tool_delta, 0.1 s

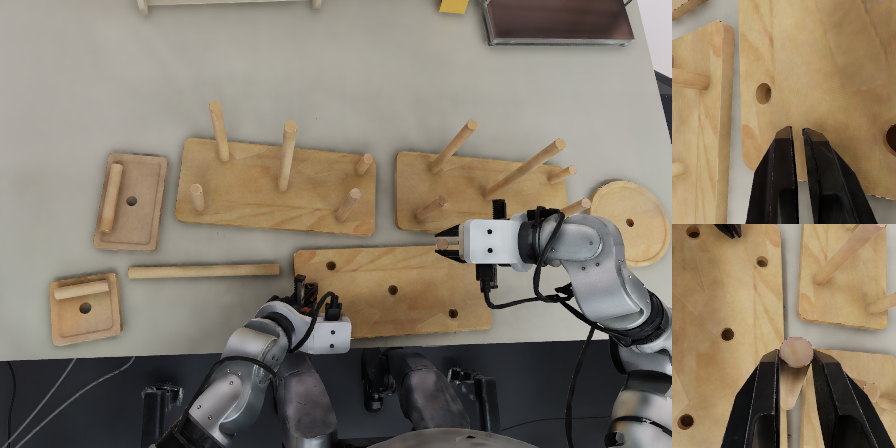R 236 564 135, -61 78 14, -4 -21 98, 15. L 76 678 84, 47 70 54, 4 60 -80, 4. Camera 704, 15 95 26, 99 -16 0

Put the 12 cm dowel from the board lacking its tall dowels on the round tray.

R465500480495486496485 L496502500500499500501
